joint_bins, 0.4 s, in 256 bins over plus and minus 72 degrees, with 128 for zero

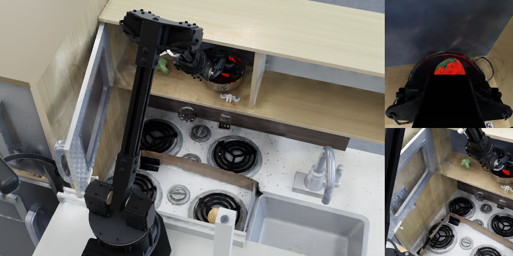R joints -5 34 21 1 -18 0, 444 -54 267, 76 -12 -64, -14 -99 2, 43. Camera -365 -214 1084, 60 17 -78, 27 -96 0

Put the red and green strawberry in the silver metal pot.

128 122 134 127 122 129 191
